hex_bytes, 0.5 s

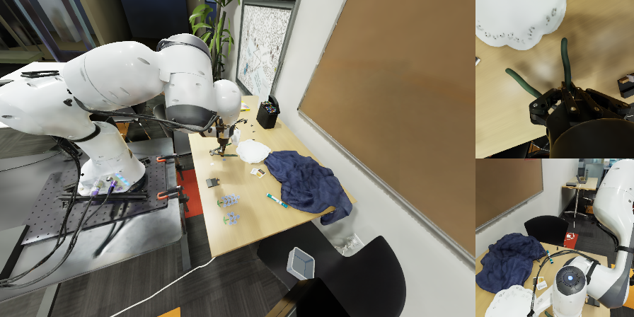R -32 710 698, -1 100 -2, -13 -2 -99, 15. Camera 754, 7 73 68, 99 -10 0

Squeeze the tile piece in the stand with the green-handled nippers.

967A387FD7F47EB7BAFFE
